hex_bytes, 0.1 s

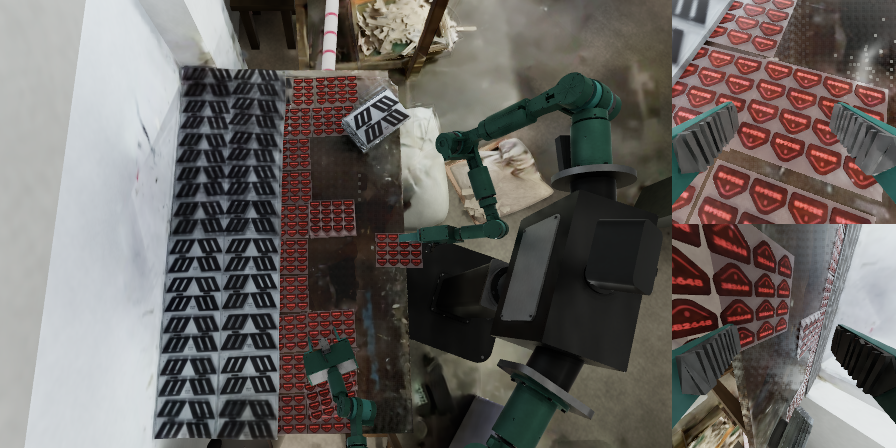R 238 1406 253, -83 57 0, -56 -82 -7, 80. L -50 1431 -68, -22 79 57, 94 1 35, 80. Camera 1471, 0 98 21, 100 0 0

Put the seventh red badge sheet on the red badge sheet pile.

8687D27267D47E3861001800800800800800800000
